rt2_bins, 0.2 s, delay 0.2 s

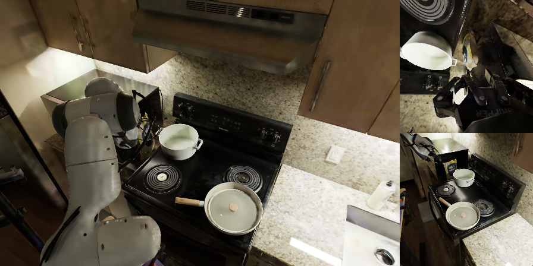R 495 599 264, 53 35 -78, -52 85 3, 45. Camera -57 -325 1097, 60 47 -65, 62 -78 0

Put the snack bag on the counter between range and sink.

0 128 128 128 128 129 127 123
